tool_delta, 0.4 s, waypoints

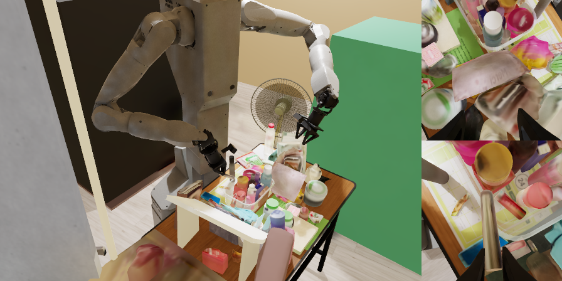R 51 998 1204, 37 92 11, 38 -4 -92, 16. L 410 882 1296, -47 86 -18, -36 0 93, 49. Base. Camera 1165, 0 57 83, 100 0 0

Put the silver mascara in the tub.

R516522500517481456484 L500500500500500500499 B500500500
